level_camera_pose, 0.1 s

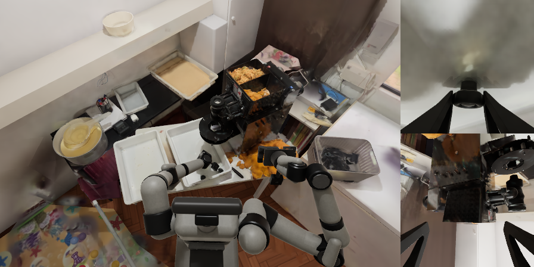R 270 763 417, 5 63 77, -100 2 5, 89. L -33 1297 614, -28 94 18, -50 1 -87, 35. Camera 1324, -2 84 54, 100 2 0
R568691354505563577400502505089 L492824404472594518450501413035

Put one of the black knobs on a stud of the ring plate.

L492824404468592521448501415028
